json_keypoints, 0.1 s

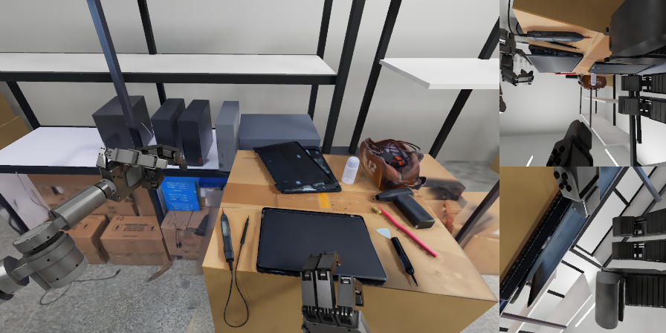R 337 -157 61, 99 -13 0, 1 1 -100, 29, tips -60 -71 133, -64 -104 128, -41 -123 129, -6 -90 64. L 552 199 186, -18 -97 15, 83 -24 -51, 53, tips -57 80 130, -65 138 125, -45 167 130, -11 105 33. Base. Camera 54 1 534, 81 -1 -58, -1 -100 0
{"right": {"points": [218.4, -142.0, 61.0, 337.3, -157.6, 85.8, 337.5, -157.0, 37.2], "thumb": [-59.8, -70.9, 133.1], "index": [-64.0, -104.4, 128.1], "middle": [-40.8, -123.4, 128.8], "ring": [-5.7, -90.1, 63.7]}, "left": {"points": [574.3, 315.3, 167.9, 582.6, 190.1, 167.8, 522.1, 207.3, 204.8], "thumb": [-57.3, 80.0, 130.5], "index": [-65.5, 137.5, 125.3], "middle": [-45.0, 167.3, 129.7], "ring": [-11.0, 105.1, 32.9]}, "base": [0.0, 0.0, 0.000]}

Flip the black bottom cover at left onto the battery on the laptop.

{"right": {"points": [210.3, -141.9, 63.8, 329.2, -157.3, 89.6, 329.4, -156.8, 38.9], "thumb": [-59.9, -71.7, 132.4], "index": [-63.8, -103.9, 127.8], "middle": [-40.6, -122.9, 128.4], "ring": [-5.7, -90.1, 63.9]}, "left": {"points": [574.4, 315.3, 168.2, 584.0, 189.8, 167.1, 520.8, 207.7, 205.7], "thumb": [-57.2, 80.2, 130.2], "index": [-65.3, 137.1, 125.1], "middle": [-44.7, 166.8, 129.7], "ring": [-10.9, 105.0, 33.2]}, "base": [0.0, 0.0, -0.001]}
